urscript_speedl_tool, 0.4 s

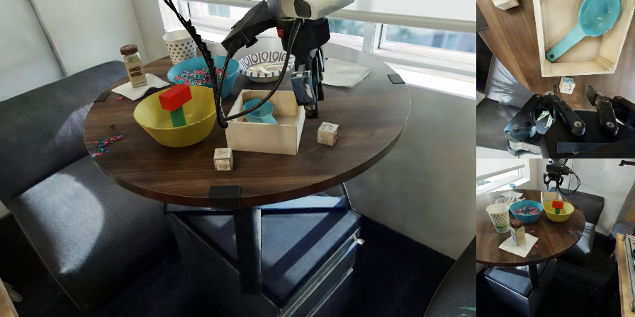R 106 296 520, 17 99 0, 33 -6 94, 57. Camera 371, -6 61 79, 99 11 0

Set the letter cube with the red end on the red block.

speedl(in_tool([-0.027, 0.003, 0.013, 0.05, 0.00, 0.21]), a=5)
rq_move(90)
